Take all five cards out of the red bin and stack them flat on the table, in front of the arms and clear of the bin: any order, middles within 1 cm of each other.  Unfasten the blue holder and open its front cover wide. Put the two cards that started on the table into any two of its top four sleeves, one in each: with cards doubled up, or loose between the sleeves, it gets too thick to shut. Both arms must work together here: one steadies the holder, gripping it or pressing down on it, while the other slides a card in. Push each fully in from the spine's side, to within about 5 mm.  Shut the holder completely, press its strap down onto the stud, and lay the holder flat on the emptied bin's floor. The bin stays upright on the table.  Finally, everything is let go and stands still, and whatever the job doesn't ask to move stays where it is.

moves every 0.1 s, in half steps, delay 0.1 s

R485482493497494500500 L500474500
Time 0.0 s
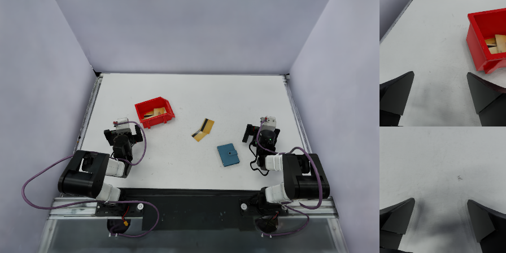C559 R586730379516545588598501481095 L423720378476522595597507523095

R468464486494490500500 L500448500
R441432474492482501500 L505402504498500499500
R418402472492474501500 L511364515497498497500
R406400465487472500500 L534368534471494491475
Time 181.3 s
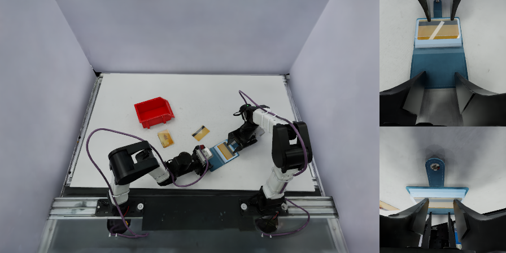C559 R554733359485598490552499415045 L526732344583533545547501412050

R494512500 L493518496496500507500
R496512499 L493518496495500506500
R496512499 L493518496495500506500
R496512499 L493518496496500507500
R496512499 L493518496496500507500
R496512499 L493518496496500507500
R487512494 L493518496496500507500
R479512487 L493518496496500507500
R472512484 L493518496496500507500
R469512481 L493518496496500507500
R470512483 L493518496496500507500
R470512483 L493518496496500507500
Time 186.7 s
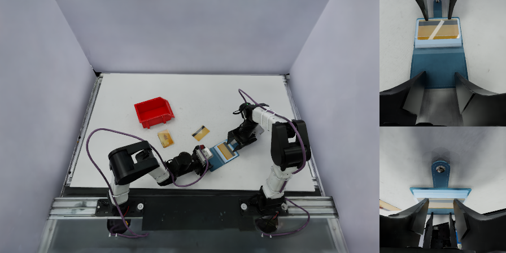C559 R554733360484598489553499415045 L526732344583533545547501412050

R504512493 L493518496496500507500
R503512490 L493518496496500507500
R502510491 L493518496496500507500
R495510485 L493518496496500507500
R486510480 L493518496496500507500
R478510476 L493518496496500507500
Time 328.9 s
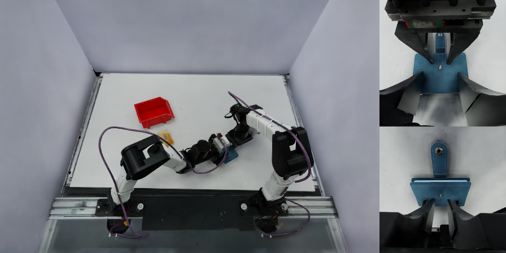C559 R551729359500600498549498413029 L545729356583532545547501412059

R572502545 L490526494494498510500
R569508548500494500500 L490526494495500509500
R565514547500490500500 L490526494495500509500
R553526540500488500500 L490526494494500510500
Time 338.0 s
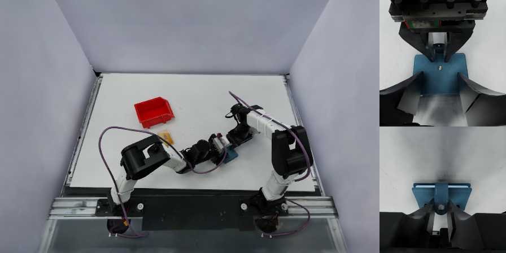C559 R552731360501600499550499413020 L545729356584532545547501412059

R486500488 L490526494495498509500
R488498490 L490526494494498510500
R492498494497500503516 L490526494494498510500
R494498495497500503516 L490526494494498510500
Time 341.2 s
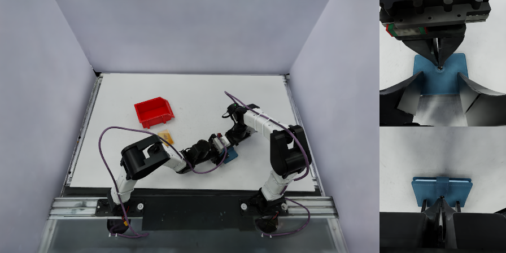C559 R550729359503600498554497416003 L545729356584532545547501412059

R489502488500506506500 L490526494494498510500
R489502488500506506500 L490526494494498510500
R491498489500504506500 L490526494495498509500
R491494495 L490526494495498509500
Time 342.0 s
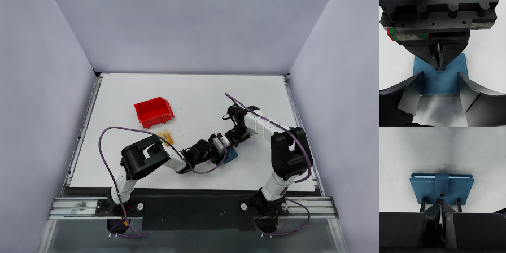C559 R548729358499600499551499414003 L545729356584532545547501412059

L490526494495498509500
L490526494495498509500
L490526494495498509500
R503508500 L490526494494498510500
R503514500 L490526494494498510500
R503520500 L490526494494498510500
R502522501 L490526494495498509500
R500524503 L490526494495498509500
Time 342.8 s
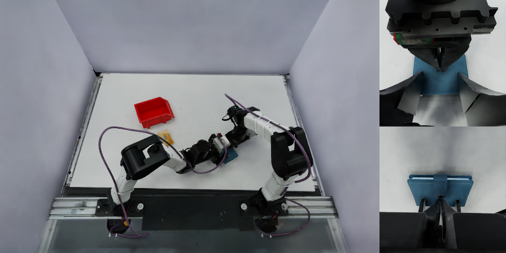C559 R548731357499600499551499414003 L545729356584532545547501412059

R500526503 L490526494495498509500
R502522501 L490526494494498510500
R502518501 L490526494494498510500
R503518497 L490526494494498510500
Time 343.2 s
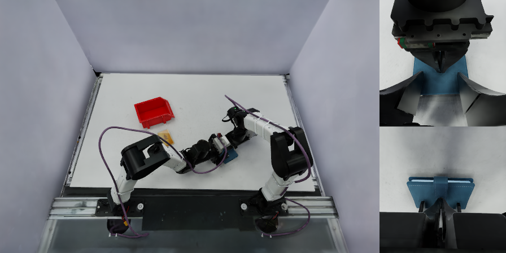C559 R548732357499600500551500414003 L545729356584532545547501412059

R503518497 L490526494495498509500
R503518497 L490526494495498509500
R503518497 L490526494495498509500
R503518497 L490526494494498510500
R503518497 L490526494494498510500
R503518497 L490526494494498510500
R503518497 L491526492495498509500
R503522497 L490526494495498509500
R503526497 L490526494495498509500
R503530497 L490526494494498510500
R503536497 L490526494494498510500
R503534497 L490526494494498510500
R503534497 L490526494495498509500
R503534497 L490526494495498509500
R503534497 L490526494495498509500
R503534497 L490526494494498510500
R503534497 L490526494494498510500
R503534497 L490526494494498510500
R503534497 L490526494495498509500
R503534497 L491526492495498509500
R503534497 L490526494494498510500
R504510498 L490508494494498510500
R504486498 L490490494494498510500
R506462500 L491470492495498509500
R504440501 L491454492495498509500
R503442505 L495456496498498506500
R503454505 L501458498
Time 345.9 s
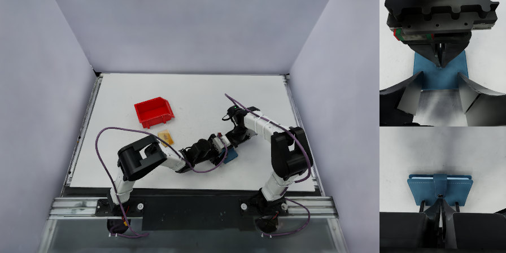C559 R548729357500600498551499414003 L543729355582538544547501412059

R536450513498500499540 L507456504
R569434527500500500540 L510456503504500495500
R598418539507490495540 L510456503504500495500
R616416536509480489519 L512456505504500493500
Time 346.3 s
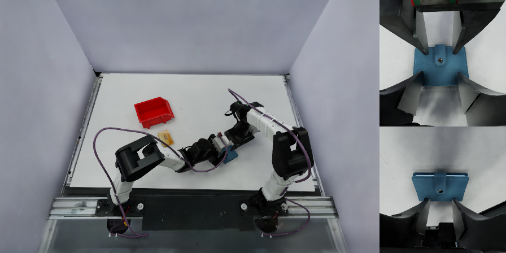C559 R553724360500600498550498414043 L542729354581540543547501412059

R620422513515458479514 L512458505504498493500
R624424503520442470505 L515458507506500490500
R630426495529432467500 L516458509506500490500
R634428496531428463500 L519458508508500488500
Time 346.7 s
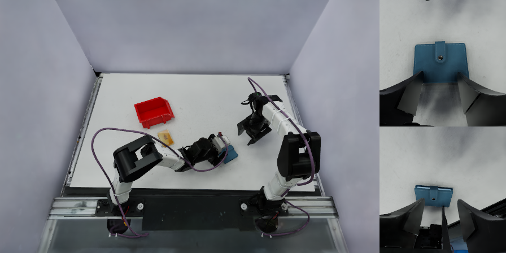C559 R569716364506600505562500422060 L541729354579543543547501412059

R630440495531434466500 L522458511501498498476
R618454498527438468500 L525456514496498507476
R594464504525446474500 L530460515485498527483
R576470510521454478500 L527474512474498543500
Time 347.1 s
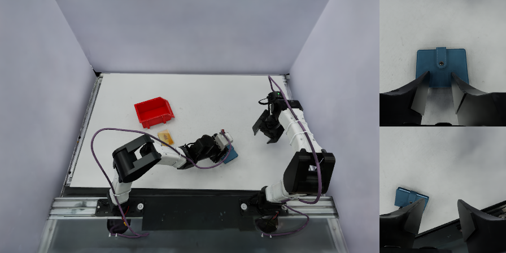C559 R586708361513597521581501441060 L543725356578545543548501412036

R549476513516468485500 L519502508465496560500
R528478513512478489500 L504538501457496572500
R512482513511486493500 L485590490454496579500
R509484511510492495500 L467624480451496582500
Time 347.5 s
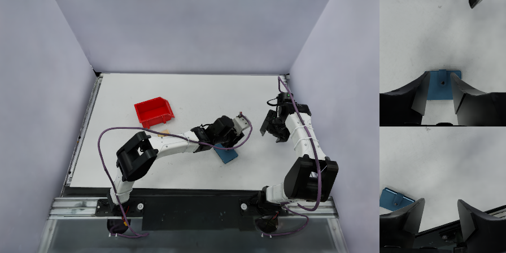C559 R592707361516595527588498453060 L554710362570559540548502412036

R508484512510496498500 L457620471456496570500
R507482511510496498500 L460594473465494557500
R507484511508498499500 L464566475473494538500
R503486508507500498500 L474546481482496524500
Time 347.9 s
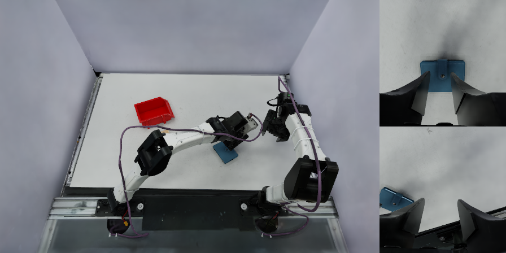C559 R593706362516594529590498456060 L552721361548583529548502412036

R505492507 L482540484487496515500
R503494505 L491538489492496509500
R502496504 L500536494493496505500
R503496503 L503536497495496503500
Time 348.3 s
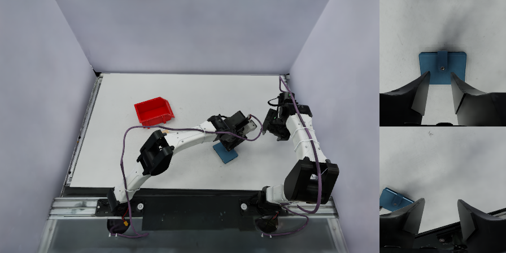C559 R593706362516594531590499456060 L549722359543587525549502413036

R503496503 L503534497495498503500
R503496503 L503524497
R500496503 L504508498
R500496503 L506496500
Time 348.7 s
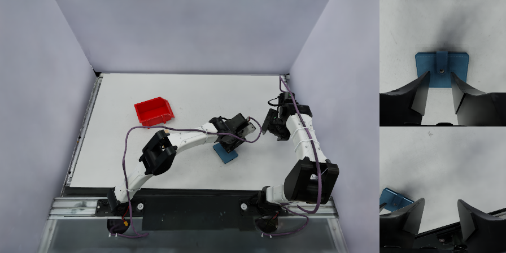C559 R593706362516594531590499456060 L549727359540589524550501413036

R500496503 L506492500
L506492500
L506492500
L504492501
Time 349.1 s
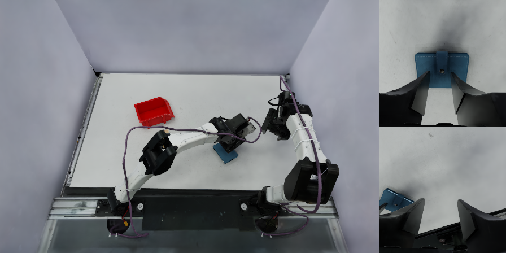C559 R593705363516593532590499456060 L549727359539589524550501413036

L504492501
L504492501
L503494500
L502494501
L502494501
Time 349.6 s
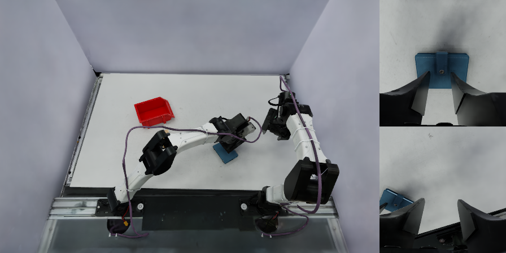C559 R593705363517593532590499456060 L549727359540588524550501413036

L500496500
L501496498
L501496498
hold
L500496500
L500496500
L503504500
L505512497
L505520497
L504530498
L497540497
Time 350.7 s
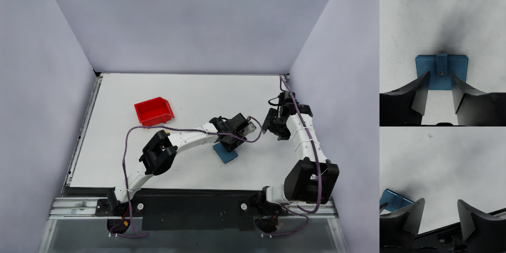C559 R593705363517593532590499456060 L550726360542587525550501413036

L491550495
L485550493496500507500
L487540494498500506500
L490530494
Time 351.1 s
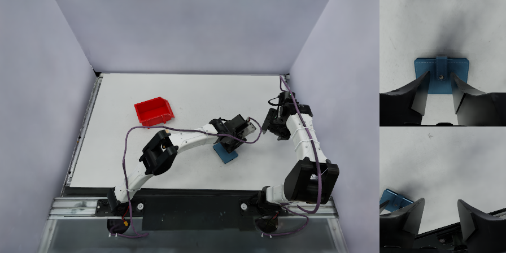C559 R593705363517593532590499456060 L551729360543587525550501413036

L488532492498500506500
L487528494496500507492
L487526494496500507492
L487524494496500507487
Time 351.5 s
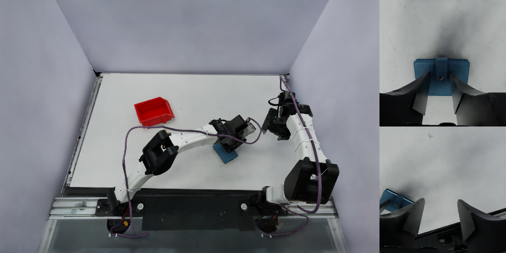C559 R593705363517593532590499456060 L551729360543587525550501413031

L488524495498500506492
L491520495498500506489
L494514498499500504494
L496512499499500504491
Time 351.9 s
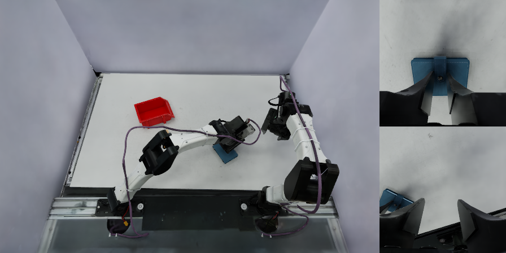C559 R593705363517593532590499456060 L550731359542587524550500413020

L496512499499500504491
L496512499499500504491
L496512499
L496512499
L496512499
L496512499
L496512499
L496512499
L496512499
L496510499
L496510499
L496510499
L496510499
L496500499
L496490499
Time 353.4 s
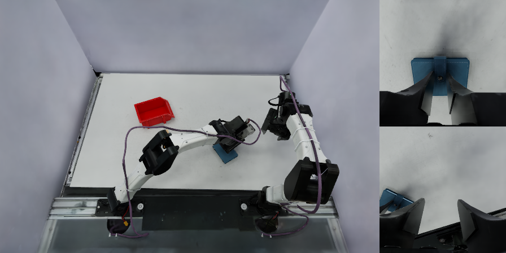C559 R593705363517593531590499456060 L550731359542587524550500413020

L496480499
L496470499
L496462499
L496452499
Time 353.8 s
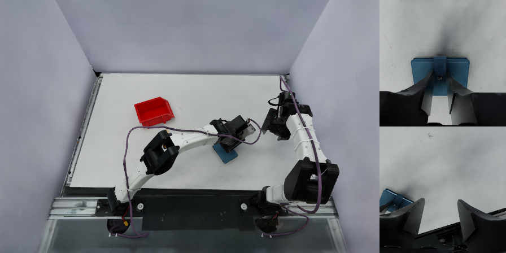C559 R593705363517593531590499456060 L550731359540588523550500413020

L500442500
L505434504504500493490
L512436508506500490490
L513442509506500490490
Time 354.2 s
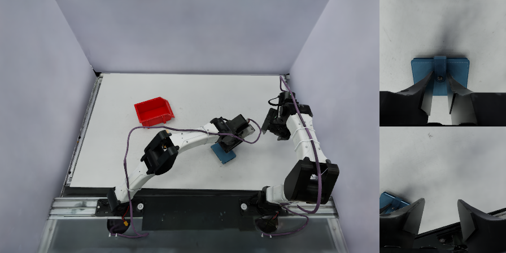C559 R593705363517593531590499456060 L547730358536591521550500413020

L516442509508500488490
L519442511509500487490
L519448511509500487490
L519448511509500487490
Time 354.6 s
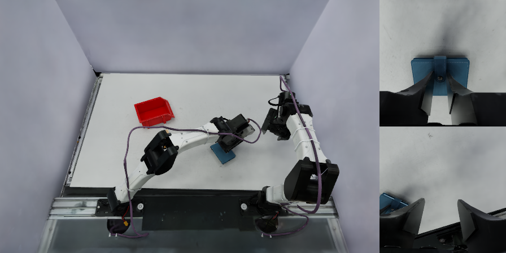C559 R593705363517593531590499456060 L547729357536591521550500413020

L518450510508500488490
L518452510508500488490
L512460508506500490490
L505470504504500493490
